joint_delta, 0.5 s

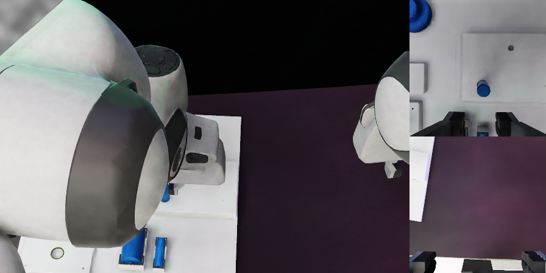R joints 0 -37 -1 -159 -1 119 45, 325 -255 303, -4 0 -100, -1 -100 0, 78. L joints -26 21 5 -134 -1 155 35, 482 69 86, 1 2 -100, -18 -98 -2, 29. Camera -113 78 968, 61 -8 -79, -13 -99 0

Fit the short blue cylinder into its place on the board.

L520539484550479488524499
